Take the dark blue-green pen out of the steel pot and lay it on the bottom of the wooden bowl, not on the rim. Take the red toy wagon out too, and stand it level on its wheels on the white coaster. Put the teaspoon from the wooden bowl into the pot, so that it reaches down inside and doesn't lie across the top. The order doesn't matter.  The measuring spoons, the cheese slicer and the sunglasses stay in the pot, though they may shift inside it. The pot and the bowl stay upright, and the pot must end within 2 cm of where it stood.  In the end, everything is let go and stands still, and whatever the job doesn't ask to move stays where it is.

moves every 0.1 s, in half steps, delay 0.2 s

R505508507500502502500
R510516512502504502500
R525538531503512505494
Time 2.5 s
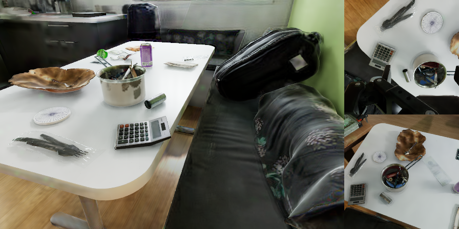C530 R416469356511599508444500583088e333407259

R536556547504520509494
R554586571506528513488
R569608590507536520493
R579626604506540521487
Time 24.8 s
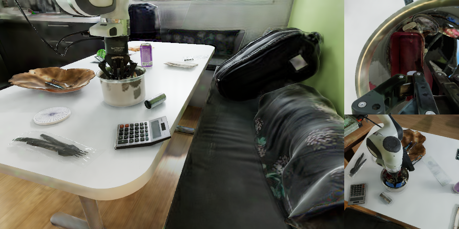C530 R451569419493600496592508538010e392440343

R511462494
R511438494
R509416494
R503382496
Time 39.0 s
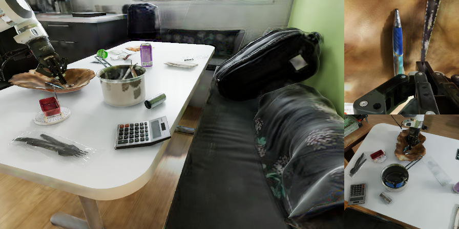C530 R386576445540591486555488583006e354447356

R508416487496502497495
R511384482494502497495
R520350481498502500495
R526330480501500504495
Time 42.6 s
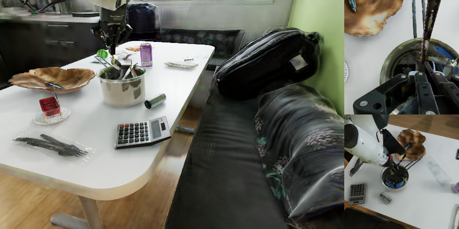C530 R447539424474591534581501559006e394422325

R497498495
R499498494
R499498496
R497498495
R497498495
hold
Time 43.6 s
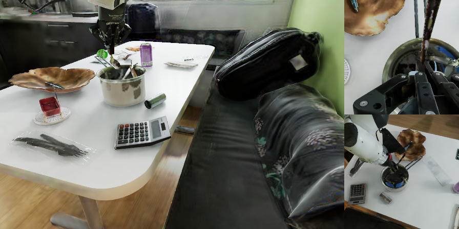C530 R446538423474591533581501559006e393422325

hold
R507518505503502496495
R513534506503504494495
R513566508503504494495
R510594510
R508612514
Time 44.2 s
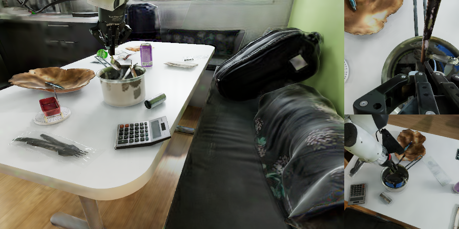C530 R447540423477591534582500558006e394423325

R507620516
R507606518
R508588522
R510566524
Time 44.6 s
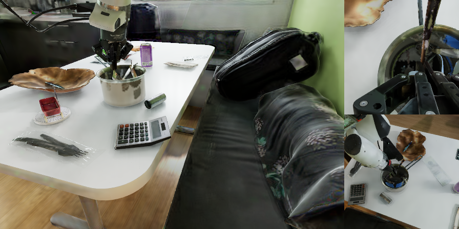C530 R447555421478592533582500557006e396427329

R511552526506498499495
R509536526506498501495
R506524525506496503495
R502518525506496503495
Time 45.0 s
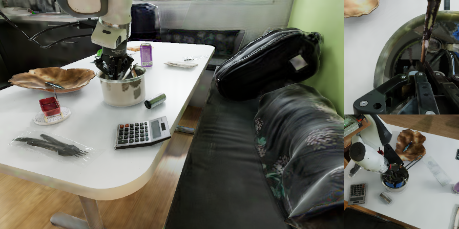C530 R446563421478592532582500557006e398431331

R498514524505496505495
R500512522505496505495
R502510521505498505495
R505510519505498505495
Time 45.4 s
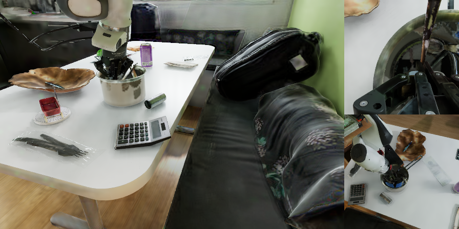C530 R446564421477592532581500558006e399432332

R505510519505498505495
R505510519504498503495
R505510519504498503495
R505510517
R504508513
R503506507
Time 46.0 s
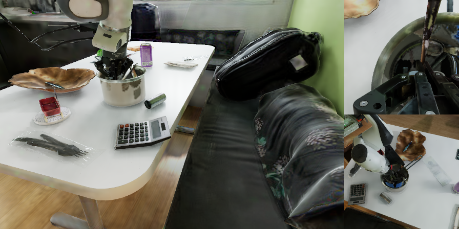C530 R446565423476591533581500558006e400433332

R501502504
hold
hold
hold
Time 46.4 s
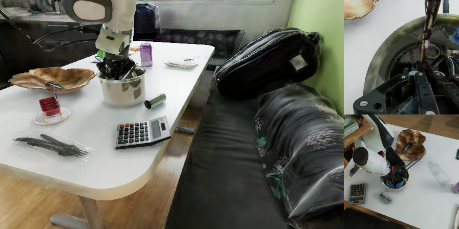C530 R447566424475591534581500558006e401434333

hold
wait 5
R498498498500500500523
R498498498500500500523
R498498498500500500521
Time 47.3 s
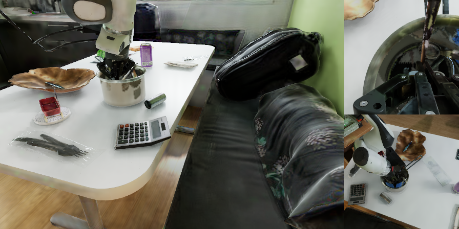C530 R446566424475591534581500559007e401434333

R498500498500500500512
R501478494
R504458491
R507424483
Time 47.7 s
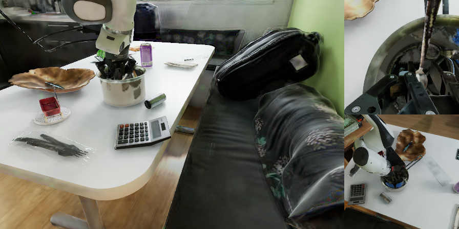C530 R446566424475591534581500559028e400434332

R509394475
R494374456487500494500
R474366440476502485500
R459372434465502479527
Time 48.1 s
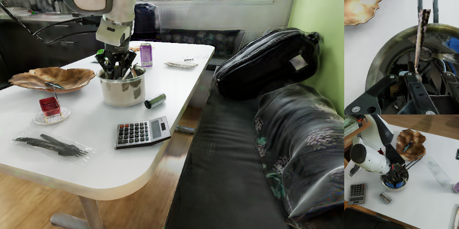C530 R448555424475590535580499560028e397429330

R447378435462504475527
R459402448467504478540
R477422457473506481540
R494456464482506487539
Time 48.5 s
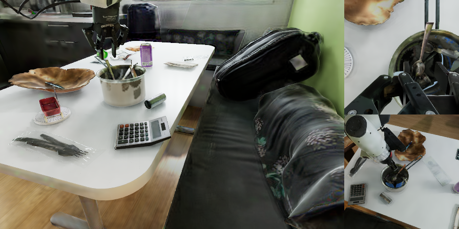C530 R442538419484596521579500561049e388419325

R508480469487506492531
R511494474491504494522
R510500477493504495513
R507498483493504495500
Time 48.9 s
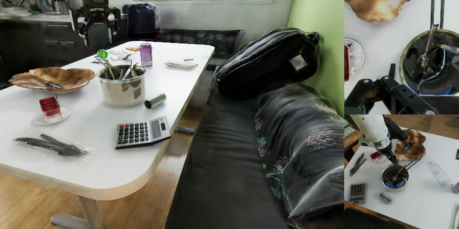C530 R440532417488598516580500560084e383415322

R507496485495504495500
R504494489494504497500
R501494492
R499494496
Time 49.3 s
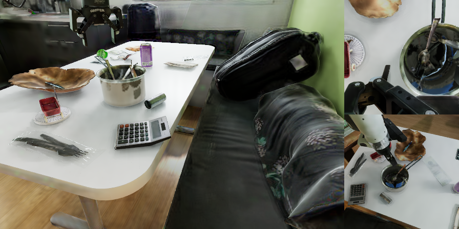C530 R441533415489598514581500559088e383415322

R498496498
hold
hold
hold
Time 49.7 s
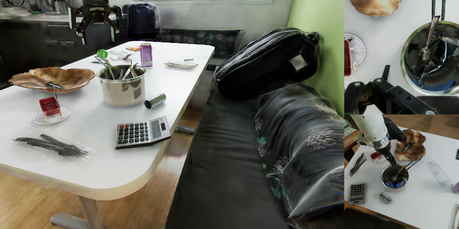C530 R441532415490599513581500558088e383415322

hold
hold
hold
hold
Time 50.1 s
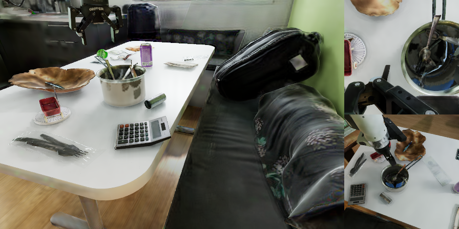C530 R441532415490599513581501558088e383415322

hold
hold
hold
hold
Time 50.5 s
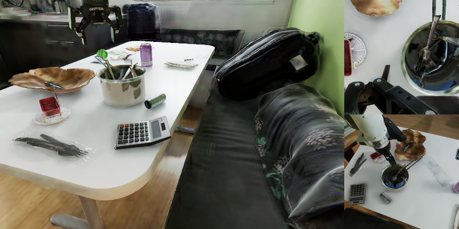C530 R441532415490599513581501558088e383415322

hold
hold
hold
hold
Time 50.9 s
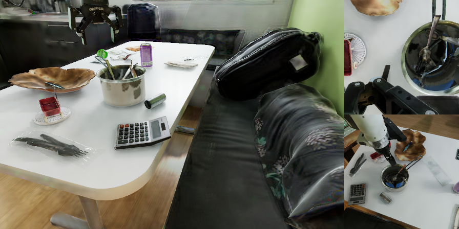C530 R441532415490599513581501558088e383415322

done
